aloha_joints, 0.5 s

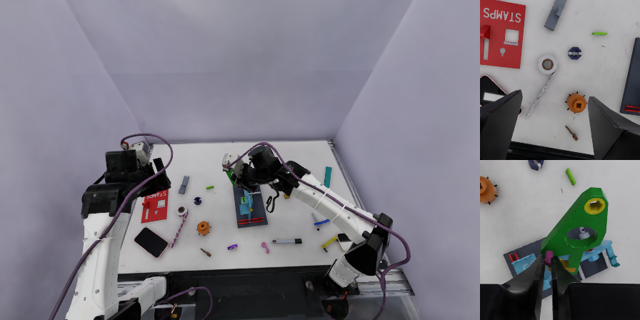R joints 43 99 98 -42 -16 -25, 313 34 261, 32 69 -65, 94 -31 14, 9. L joints 2 70 89 -64 0 -13, 290 312 317, 70 4 -71, 20 -97 15, 70. Camera -55 41 878, 62 -2 -79, -4 -100 0
[0.040, 1.223, 1.547, -1.117, 0.003, -0.227, 0.74, 0.753, 1.724, 1.702, -0.731, -0.282, -0.443, 0.09]

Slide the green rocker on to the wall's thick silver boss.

[-0.095, 1.217, 1.360, -0.829, 0.326, -0.177, 0.42, 0.847, 1.805, 1.605, -0.318, -0.310, -0.612, 0.00]
